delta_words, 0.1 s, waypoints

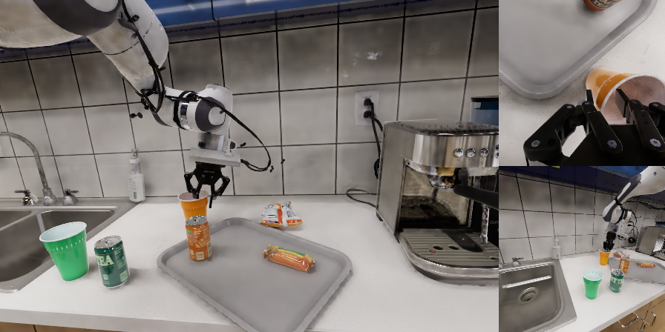R -161 305 748, -23 97 -6, -95 -24 -18, 36. Camera 395, -2 26 97, 100 7 0

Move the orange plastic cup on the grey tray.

R right 1 down 6 away 5 tipaway 1 open 1
